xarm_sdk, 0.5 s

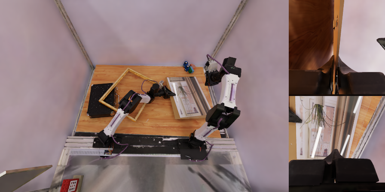R 364 -400 239, 53 20 -83, 33 -94 -1, 0. L 388 -212 52, 25 -96 -15, 5 -14 99, 6. Camera -167 14 959, 51 2 -86, 1 -100 -2
right.set_servo_cartesian([364.3, -400.0, 238.6, -179.3, -34.2, 19.2])
right.set_gripper_position(0)
left.set_servo_cartesian([387.7, -212.2, 51.6, 98.5, 1.0, 14.7])
left.set_gripper_position(52)

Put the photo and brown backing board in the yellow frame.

right.set_servo_cartesian([364.5, -400.0, 238.5, -179.3, -34.2, 19.2])
left.set_servo_cartesian([390.3, -213.2, 60.3, 97.1, -0.7, 15.0])
left.set_gripper_position(0)
